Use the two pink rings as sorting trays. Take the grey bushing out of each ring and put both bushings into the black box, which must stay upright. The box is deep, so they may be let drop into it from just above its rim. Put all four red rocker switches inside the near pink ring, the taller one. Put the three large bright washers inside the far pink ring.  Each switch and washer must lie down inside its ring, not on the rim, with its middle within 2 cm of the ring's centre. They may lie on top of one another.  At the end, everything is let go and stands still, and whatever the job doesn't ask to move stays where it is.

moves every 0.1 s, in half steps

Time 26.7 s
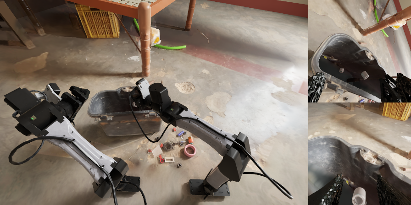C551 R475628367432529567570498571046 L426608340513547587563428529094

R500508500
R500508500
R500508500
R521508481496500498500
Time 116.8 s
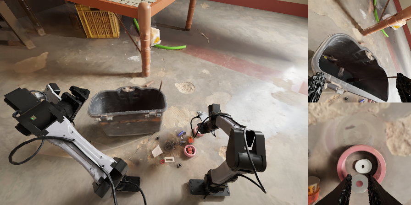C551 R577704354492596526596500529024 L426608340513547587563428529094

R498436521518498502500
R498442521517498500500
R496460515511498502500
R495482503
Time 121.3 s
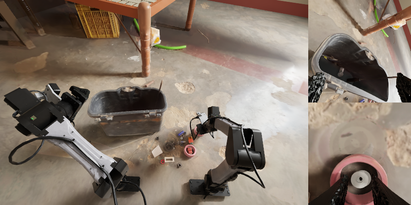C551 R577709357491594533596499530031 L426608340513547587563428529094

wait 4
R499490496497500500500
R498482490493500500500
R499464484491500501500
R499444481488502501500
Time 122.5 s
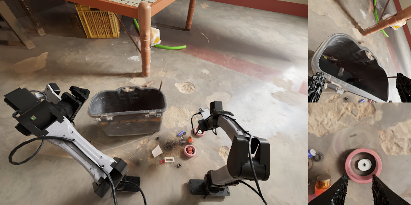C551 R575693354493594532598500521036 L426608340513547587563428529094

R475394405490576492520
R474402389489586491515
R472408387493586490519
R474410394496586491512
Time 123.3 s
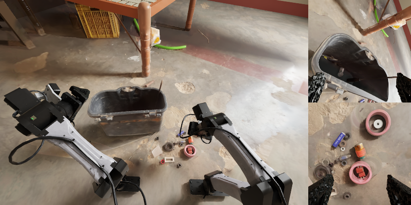C551 R559673335507595530596501473070 L426608340513547587563428529094

R521470488503512490500
R520472491503508490500
R519472492504506492500
R518472495504504492500
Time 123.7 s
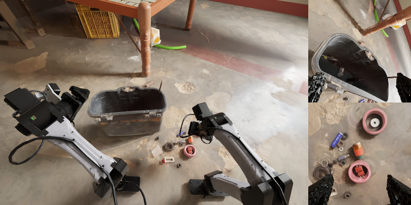C551 R560672334509595529595500470070 L426608340513547587563428529094

R517476496505504494500
R512486496
R508496497
R504500499
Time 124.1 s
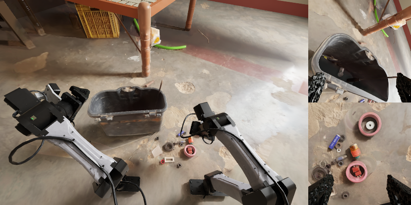C551 R561670333512594531595498468070 L426608340513547587563428529094

hold
hold
hold
hold
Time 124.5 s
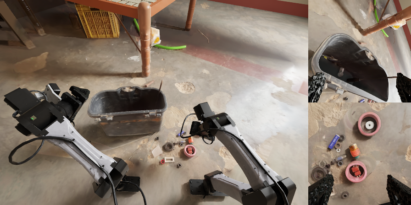C551 R561670333512594531595498468070 L426608340513547587563428529094

hold
hold
hold
hold
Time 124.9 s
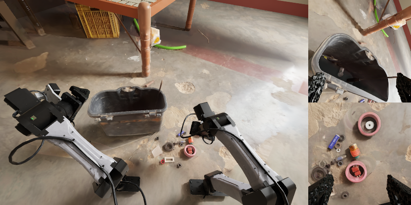C551 R561670333512594531595498468070 L426608340513547587563428529094

hold
hold
hold
hold
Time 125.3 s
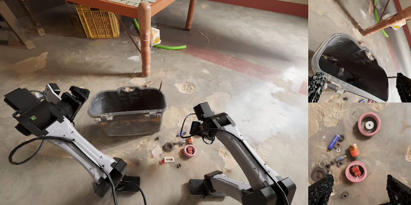C551 R561670333512594531595498468070 L426608340513547587563428529094

done
